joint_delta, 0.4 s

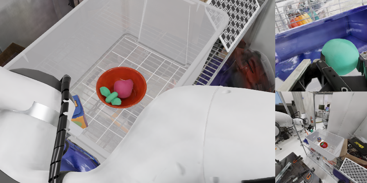R joints 36 60 -22 -54 10 124 124, 780 319 220, 27 -6 -96, 94 -20 27, 54. Camera 385 388 840, 34 -45 -83, -80 -60 0

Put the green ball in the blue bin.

R497534501483516542516460
